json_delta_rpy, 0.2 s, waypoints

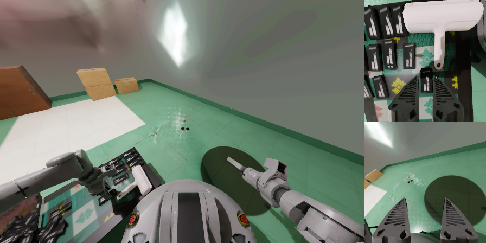R 343 -278 223, 78 -1 -62, -32 -86 -39, 119. L 280 467 32, 2 2 -100, -78 -62 -2, 45. Base. Camera 40 28 733, 81 0 -59, 0 -100 0

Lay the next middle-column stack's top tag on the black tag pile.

{"right": {"position": {"x": 0.1, "y": 0.1, "z": -0.3}}, "left": {"position": {"x": -0.3, "y": 1.3, "z": 0.9}, "rotation": {"roll": -0.6, "pitch": 0.1, "yaw": 0.0}, "grip": 0.40}, "base": {"forward": -0.7, "left": -0.1, "turn_left": 0.0}}
